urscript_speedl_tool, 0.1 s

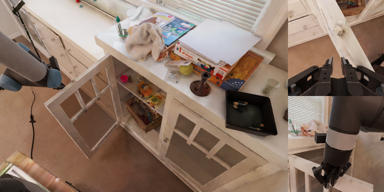R -455 723 610, 25 96 13, 47 0 -88, 18. Camera 993, 0 80 60, 100 0 0

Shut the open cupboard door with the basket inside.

speedl(in_tool([0.103, 0.175, 0.040, 0.06, 0.27, -0.14]), a=5)
rq_move(201)
